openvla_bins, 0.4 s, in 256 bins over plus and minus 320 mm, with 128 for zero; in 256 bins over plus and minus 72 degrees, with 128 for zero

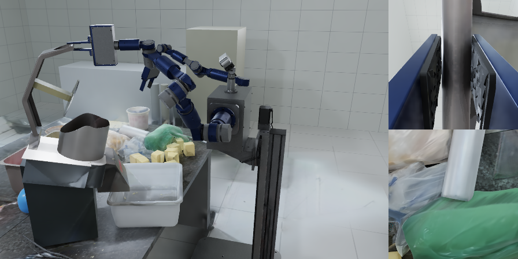R -340 -293 2387, -39 78 48, 44 -30 85, 86. L -483 -328 1344, -100 2 2, 2 94 35, 16. Base. Head 13 37. Camera 985, 0 -94 -34

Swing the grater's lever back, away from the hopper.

128 128 128 128 128 128 255 121 126 125 127 127 132 0 128 128 128 128 128
